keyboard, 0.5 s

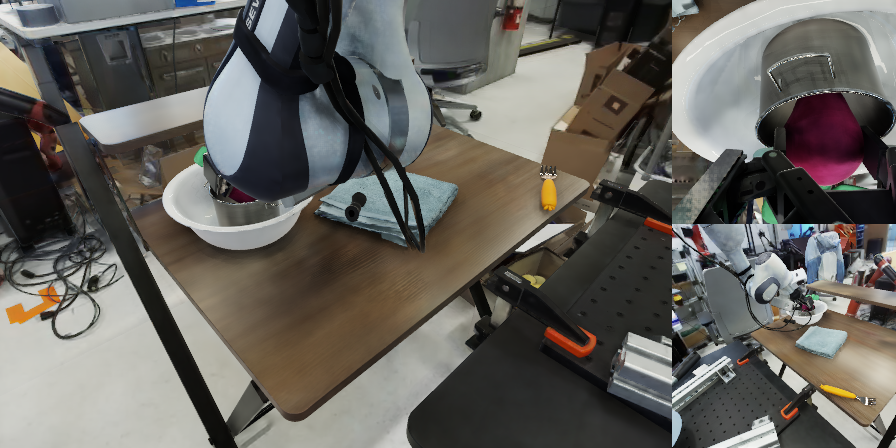R -134 297 509, -45 79 42, -69 0 -73, 54. Camera 374, -1 59 81, 100 1 0

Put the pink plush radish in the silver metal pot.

> z15
